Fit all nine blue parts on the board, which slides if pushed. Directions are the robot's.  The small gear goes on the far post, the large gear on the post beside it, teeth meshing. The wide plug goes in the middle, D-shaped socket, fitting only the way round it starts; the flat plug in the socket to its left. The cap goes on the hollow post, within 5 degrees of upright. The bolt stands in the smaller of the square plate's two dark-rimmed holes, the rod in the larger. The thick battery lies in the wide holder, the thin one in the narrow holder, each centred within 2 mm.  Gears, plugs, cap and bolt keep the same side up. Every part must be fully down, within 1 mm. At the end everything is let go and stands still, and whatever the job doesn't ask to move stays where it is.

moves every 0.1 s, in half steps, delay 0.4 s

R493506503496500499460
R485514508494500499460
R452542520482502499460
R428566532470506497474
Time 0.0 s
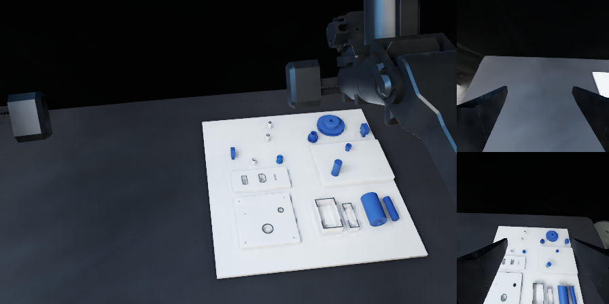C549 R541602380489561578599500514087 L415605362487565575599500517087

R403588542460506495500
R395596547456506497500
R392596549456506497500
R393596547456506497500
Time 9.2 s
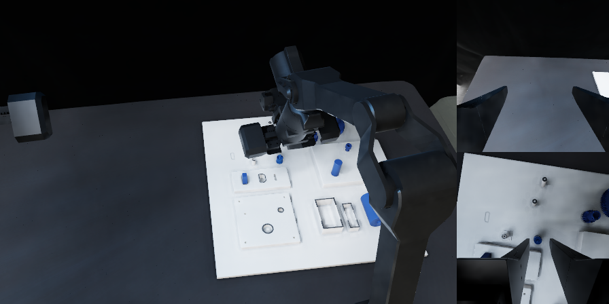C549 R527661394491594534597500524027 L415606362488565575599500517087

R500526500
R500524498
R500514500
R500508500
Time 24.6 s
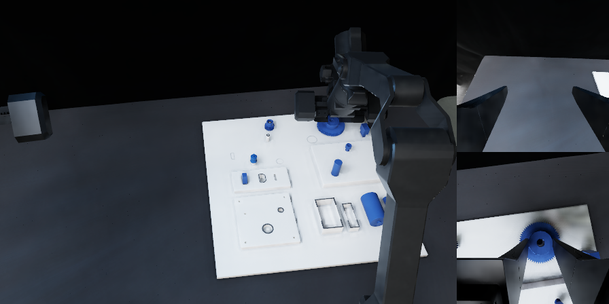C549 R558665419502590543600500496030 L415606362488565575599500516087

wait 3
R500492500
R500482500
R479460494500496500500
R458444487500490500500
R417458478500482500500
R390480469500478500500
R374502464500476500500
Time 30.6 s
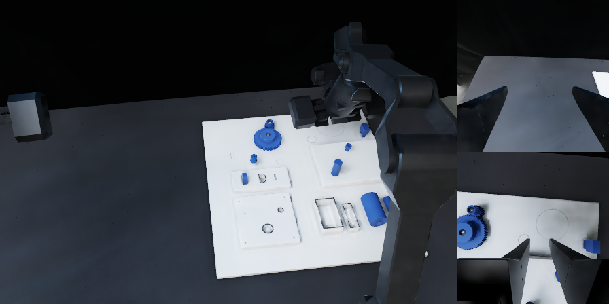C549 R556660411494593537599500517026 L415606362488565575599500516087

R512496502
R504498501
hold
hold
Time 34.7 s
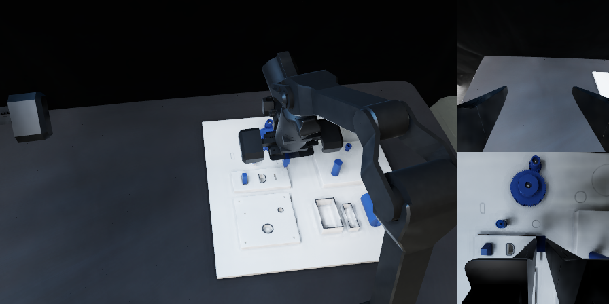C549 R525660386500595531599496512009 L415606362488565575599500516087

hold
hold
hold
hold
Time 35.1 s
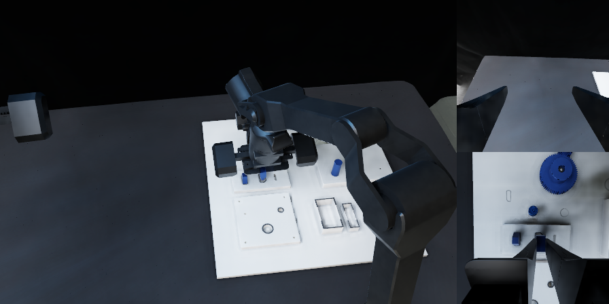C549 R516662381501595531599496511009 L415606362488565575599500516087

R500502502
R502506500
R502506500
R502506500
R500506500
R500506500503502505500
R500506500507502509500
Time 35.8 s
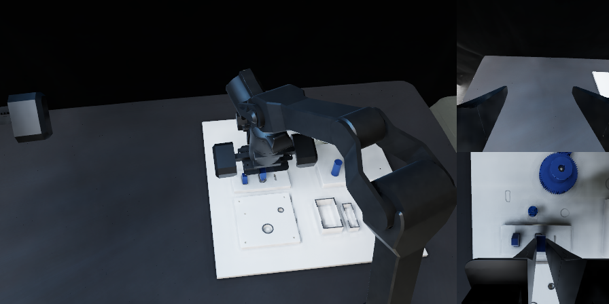C549 R516663381501595531599496511009 L415606362488565575599500516087

R500508500507500509500
R500508500505500505500
R502506498
R500508498
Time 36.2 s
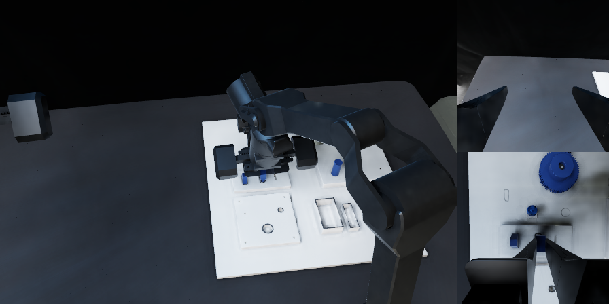C549 R516664381499594533599498510009 L415606362488565575599500516087

R500508500
R500508500
R500504500
R500504498
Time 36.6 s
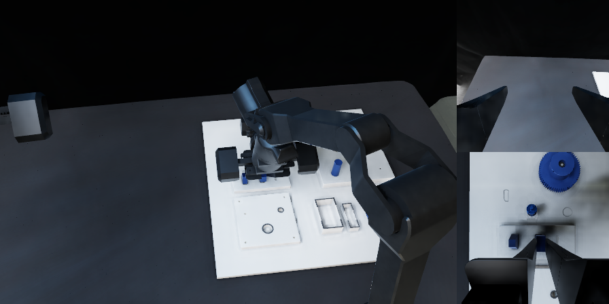C549 R516666381496594535599500510009 L415606362488565575599500516087

R500504498
hold
hold
R500504498
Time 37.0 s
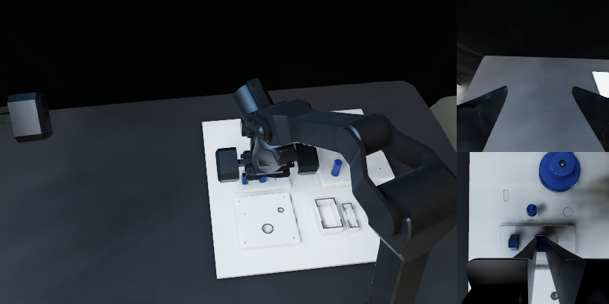C549 R516666381496593535599500510009 L415606362488565575599500516087

hold
R500504498
R500504500500500502514
R500504500500500502514
R500496500500500500509
R500486498
R502468500
R502456502
R519466509498502502500
R536484514494504501500
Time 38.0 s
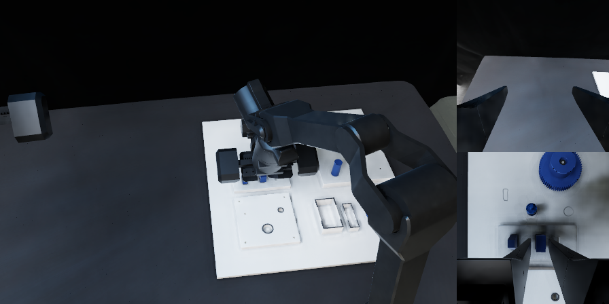C549 R516666381496594535599500510023 L415606362488565575599500516087

R569496526490508500500
R589498536486510500500
R607498541484512499500
R609498541484514501500
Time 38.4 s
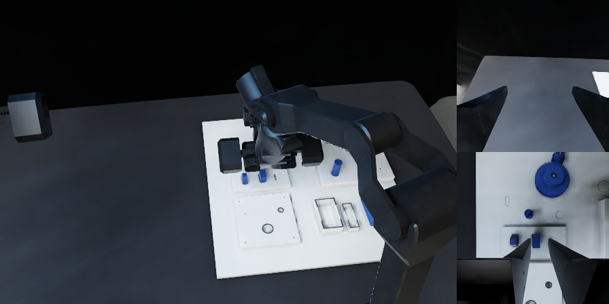C549 R519660382497594534600500509023 L415606362488565575599500516087

R609498541484514501500
R609498541484514501500
R597498537484512499500
R586498533486510500500
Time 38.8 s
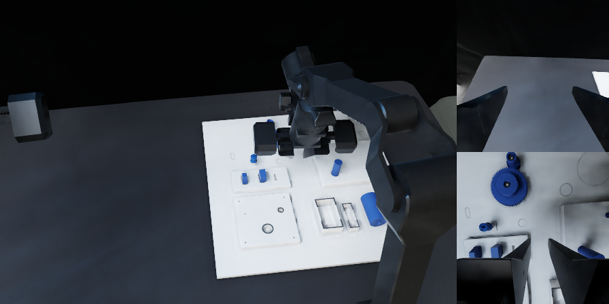C549 R537660389499597524600500501023 L415606362488565575599500516087

R553498521492506501500
R529498511
R509498506
R504498503
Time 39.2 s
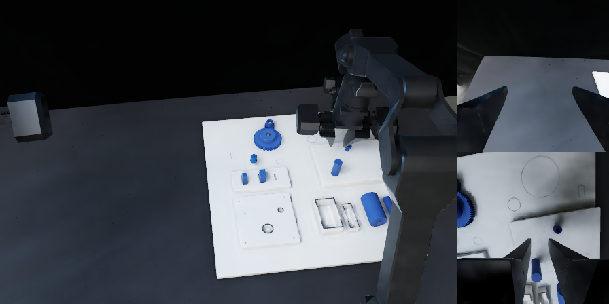C549 R558660396501599512600500492023 L415606362488565575599500516087

hold
hold
hold
R500502502
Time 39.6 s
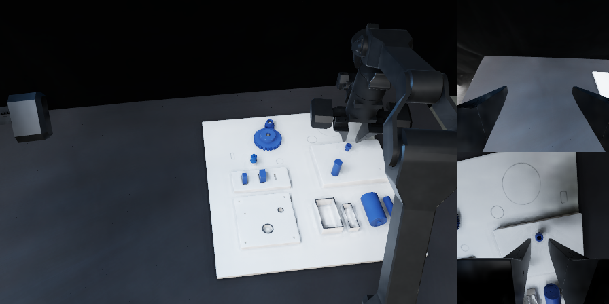C549 R563660398501600510599500490023 L415606362488565575599500516087

R500508502
R500516502
R500520502
R500520500
R500518500
R500512500
R500508500
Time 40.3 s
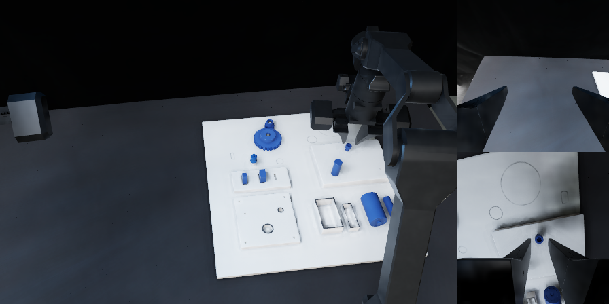C549 R563662399501600510599500490023 L415606362488565575599500516087

R500502502500500500484
R500502500498500500484
hold
hold
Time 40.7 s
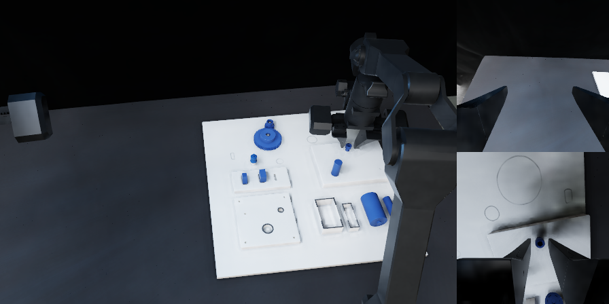C549 R563665398501600510599500490023 L415606362488565575599500516087

hold
hold
hold
hold
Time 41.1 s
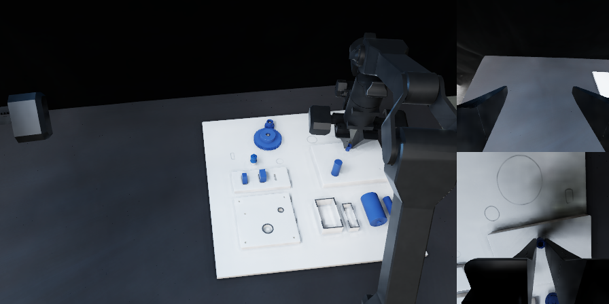C549 R563665398501600509599500490009 L415606362488565575599500516087

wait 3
R498498502
R500494500
R500482500
R500472502
R500464502
R500462500
R491472492500496500500
R482482485500494500500
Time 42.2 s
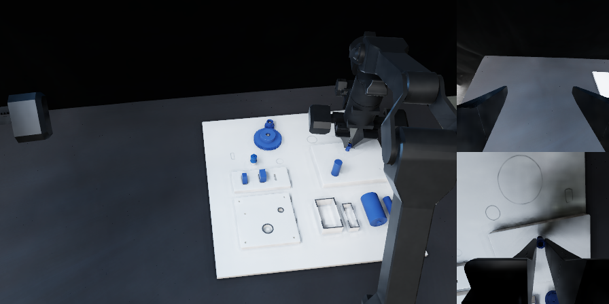C549 R563663398501600508600500490009 L415606362488565575599500516087

R456492460496486499500
R437498439494478499500
R422502424492472499500
R416502419490470498500
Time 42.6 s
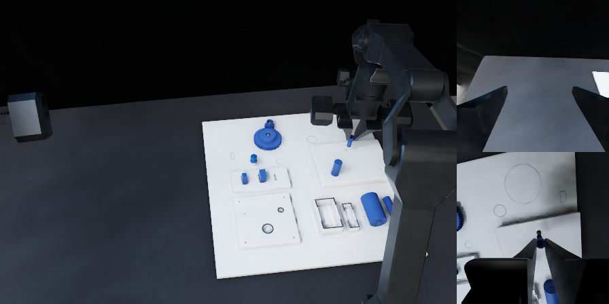C549 R562657397501600508600500492009 L415606362488565575599500516087

R413504416490470498500
R411510416492470499500
R416516419492470499500
R418516421492470499500
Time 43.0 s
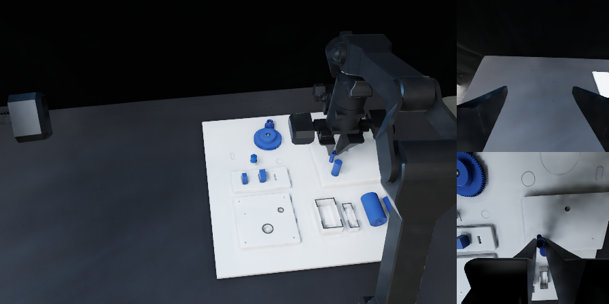C549 R549657385500600504600499507009 L415606362488565575599500516087

R437514439494478499500
R455514456496484501500
R479508480498494502500
R491504492
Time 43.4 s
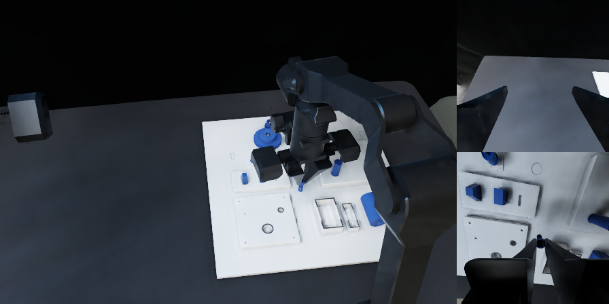C549 R532659369501600498596499528009 L415606362488565575599500516087

R498500500
hold
hold
hold
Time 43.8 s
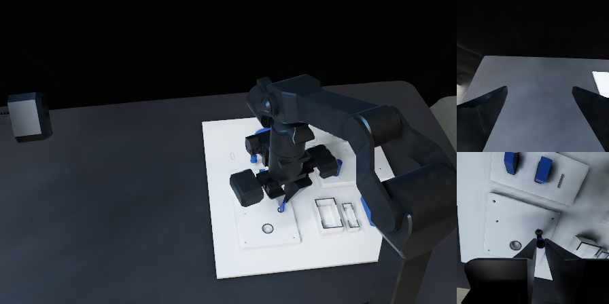C549 R524662361502600495593500537009 L415606362488565575599500516087

hold
R500504502
R500506502504500503500
R500504502
R500504502
R498504502
R498504502504500501500
R497504504508500503500
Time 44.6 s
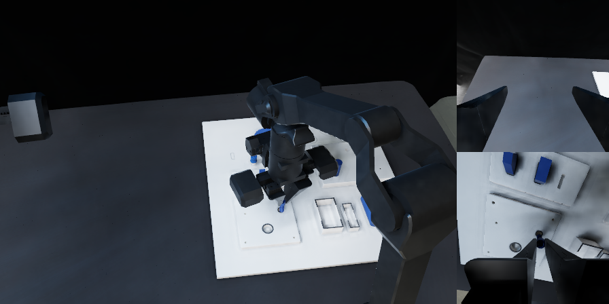C549 R524663361501600496593500537009 L415606362488565575599500516087

R500504502513500506500
R500500500500500500500
R500500500500500500500
hold
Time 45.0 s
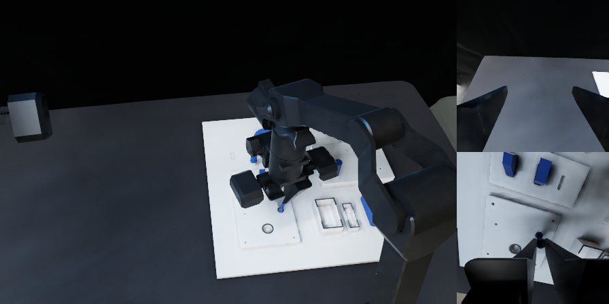C549 R524663362500600498593501537009 L415606362488565575599500516087

hold
hold
hold
R500502500508500503500
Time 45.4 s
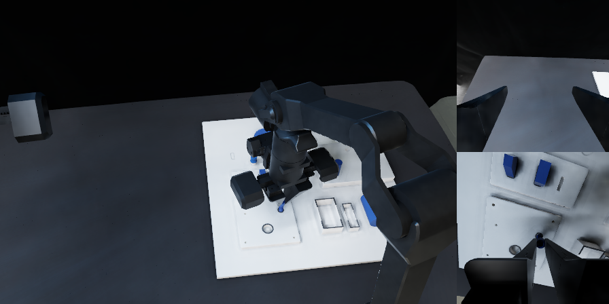C549 R524663362499600500593501537009 L415606362488565575599500516087

R500506498511500504500
R500508498515498505500
R500506498510498504500
R500506500
R498508500
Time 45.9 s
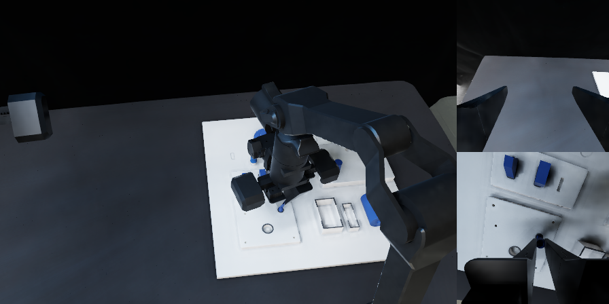C549 R524664361497600505593501537009 L415606362488565575599500516087

R500508500
R500506500
hold
R500500500
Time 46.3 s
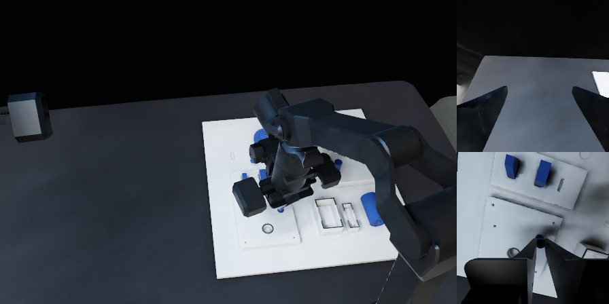C549 R524665361496599510593500537009 L415606362488565575599500516087

hold
hold
hold
hold
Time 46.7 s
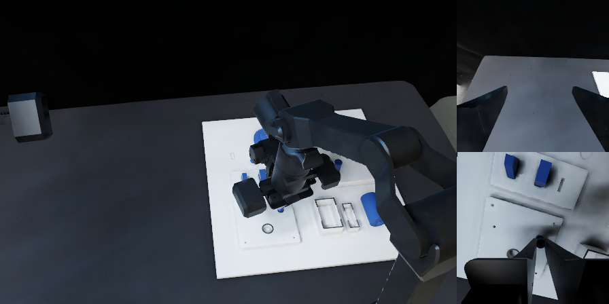C549 R524665361495599510593500537009 L415606362488565575599500516087

R500500500500500500514
R500500500502500500514
R500494500500500500509
R500486498
R500460500
R500442500
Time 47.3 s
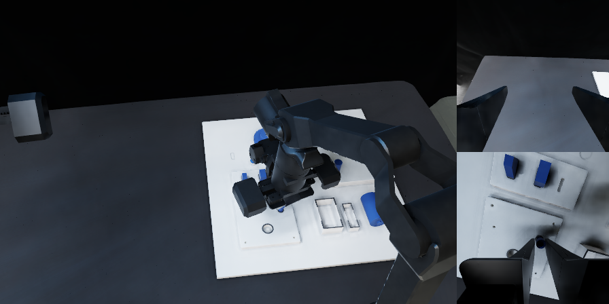C549 R524665362495599510593500537025 L415606362488565575599500516087

R507450505502502500500
R515468509500506500500
R543484532500516500506
R569492550500526500506
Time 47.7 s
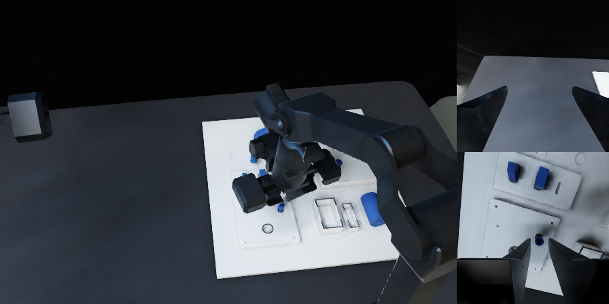C549 R524661362496599510593500537024 L415606362488565575599500516087

R591500562500534500500
R598498569500538500500
R594498565498536500500
R585496561498532500500
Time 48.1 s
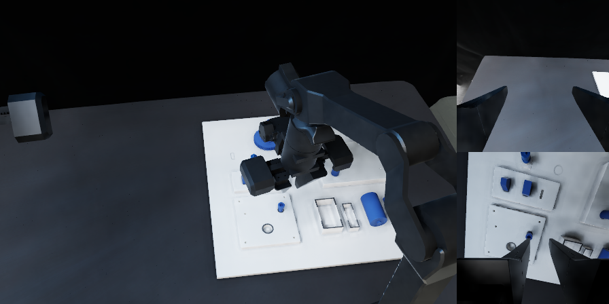C549 R530655366496599510595501530028 L415606362488565575599500516087

R554498540500520500500
R529498521500512498500
R509500506
hold
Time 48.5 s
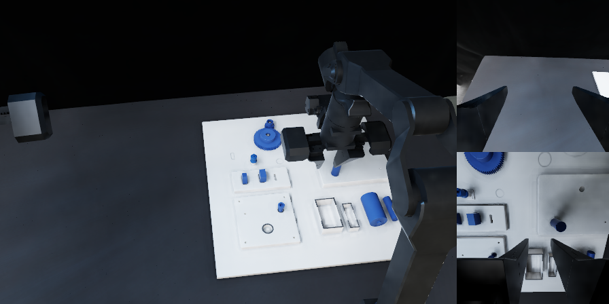C549 R548655379499600510600501506030 L415606362488565575599500516087

hold
hold
hold
R500508498
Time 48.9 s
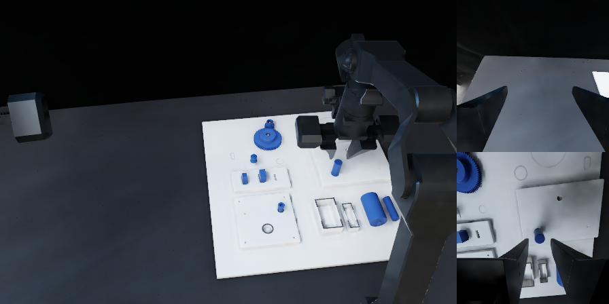C549 R554655383500600509600500498030 L415606362488565575599500516087

R500516500
R500528500
R500536500
R500538500
R500532500
R500520500
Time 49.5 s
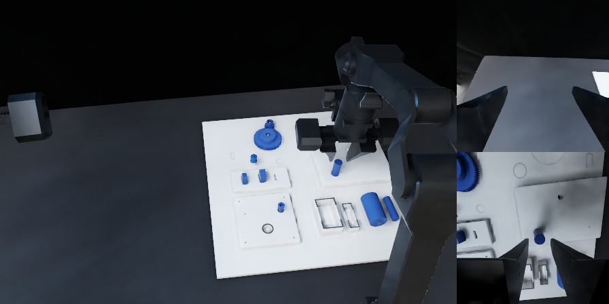C549 R554657383500600509600500498030 L415606362488565575599500516087

R500514500
R500506502500498500479
R500502500500498500479
R502498500500500500492
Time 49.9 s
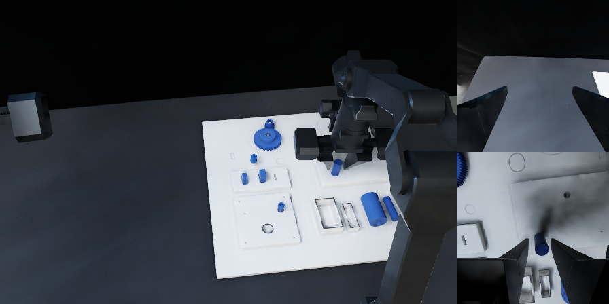C549 R554664383500600509600500498030 L415606362488565575599500516087

hold
hold
hold
R500500500500500500505
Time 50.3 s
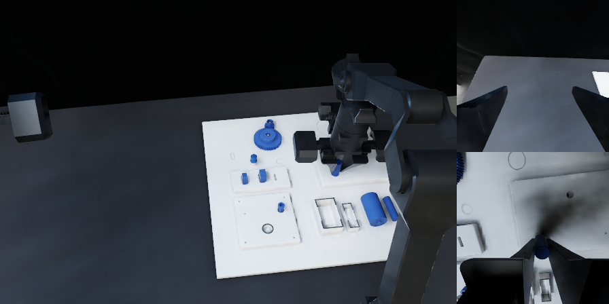C549 R554665383500600509600500499013 L415606362488565575599500516087

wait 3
R500496500
R500494500
R500480500
R500464500
R488454490500496500500
R477452480500490500500
R445454452496476501500
R420452432494466501500
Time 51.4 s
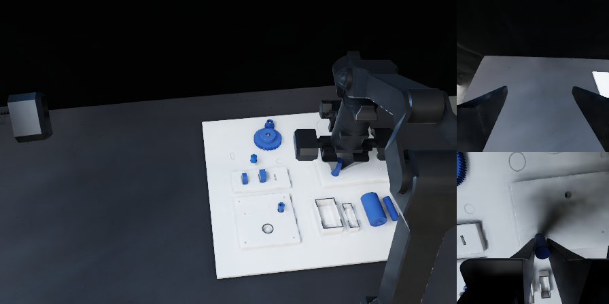C549 R554662383500600509600500499013 L415606362488565575599500516087

R404462419494460501500
R401474414492460501500
R401512414492460499500
R403542416494460499500
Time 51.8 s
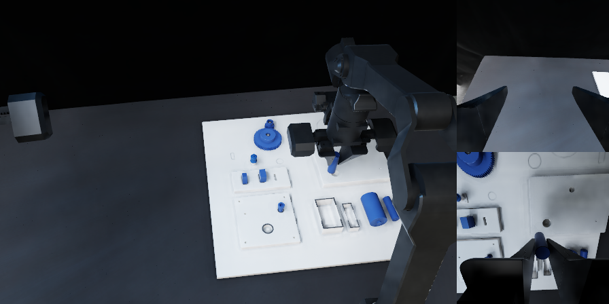C549 R547653376500600508600500509013 L415606362488565575599500516087

R422562432494468501500
R440562449496476501500
R468542474498488500500
R488524490
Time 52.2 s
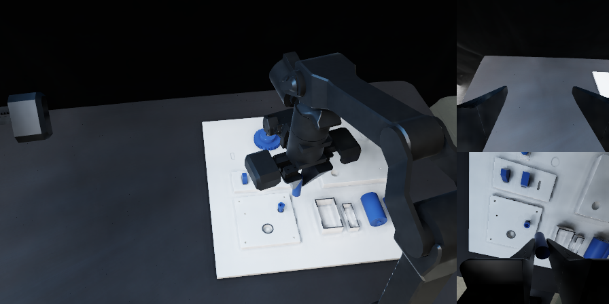C549 R525652357499600501592501540013 L415606362488565575599500516087

R498508502
hold
hold
hold
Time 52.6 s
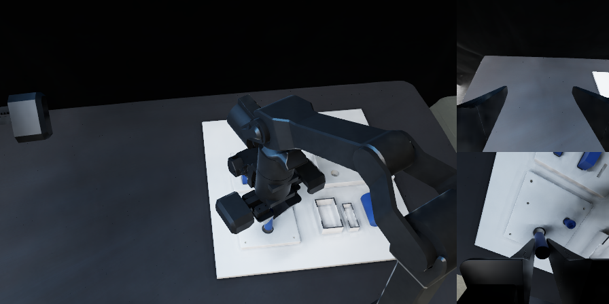C549 R517661351498600500587502550013 L415606362488565575599500516087

R498504500
R500506500498498498500
R500508500
R498506502
R498506502504500503500
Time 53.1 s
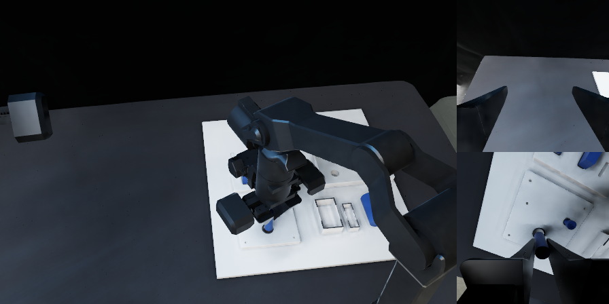C549 R517661351498600500587502550013 L415606362488565575599500516087

R498506502506500503500
R500506498509500506500
R503506496513500508500
R501508496511500506500
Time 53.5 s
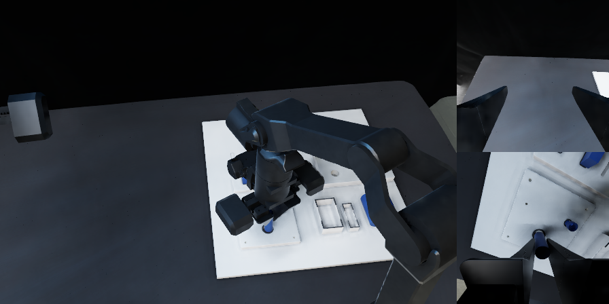C549 R517663351499600499587501550013 L415606362488565575599500516087

R500508498506500503500
R500508498
R500508500
R498506500
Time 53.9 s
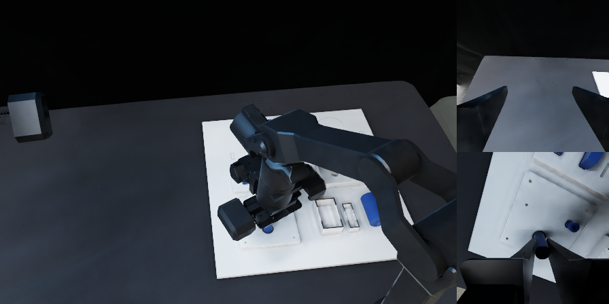C549 R517664351495600506587501550013 L415606362488565575599500516087

R500504498
hold
hold
R500504498
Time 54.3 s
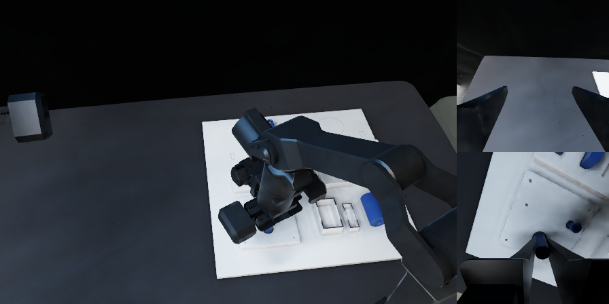C549 R517665351494600508586501550013 L415606362488565575599500516087

R500504498
R500504498
R501504496
R501504496500500500514
R500502498500500500514
R500494498498500500508
R500482500
R500458500
R500438500
R500446500
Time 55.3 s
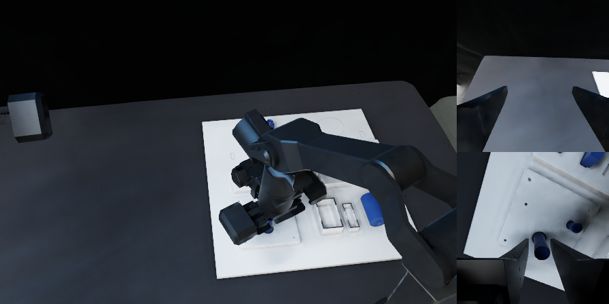C549 R517665351495600508587501550027 L415606362488565575599500516087

R500468500
R520488503500504500520
R542494505500510500520
R583498514500518500509
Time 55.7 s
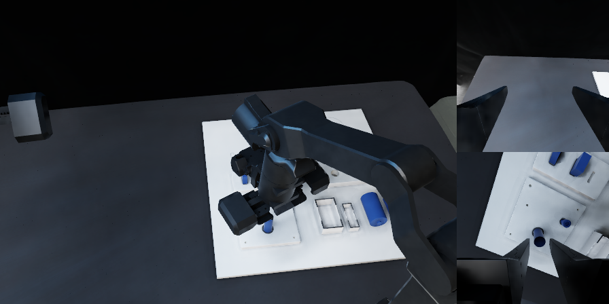C549 R517657351495600508587501550027 L415606362488565575599500516087

R610500519498526500500
R626504522496530499500
R628504522496530497500
R628512522498528498500
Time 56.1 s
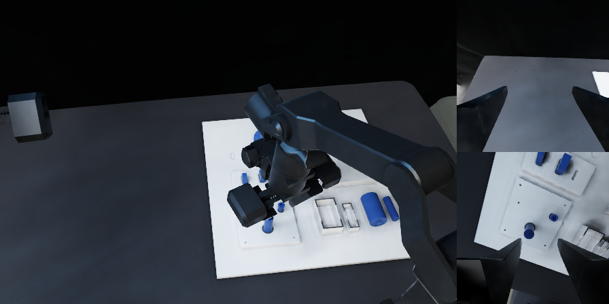C549 R524654352495600508589501545048 L415606362488565575599500516087

R628516522498528498500
R604518518498524500500
R580516516498520500500
R541510509500510500500
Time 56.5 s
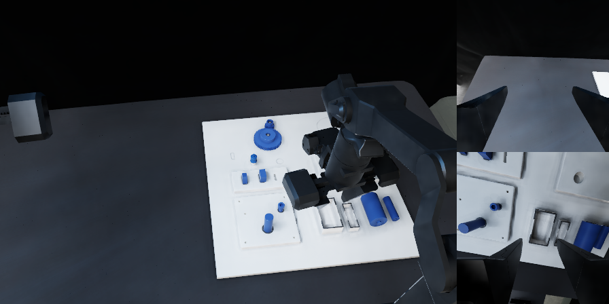C549 R552656357498600506597501524047 L415606362488565575599500516087

R516504503
hold
hold
hold
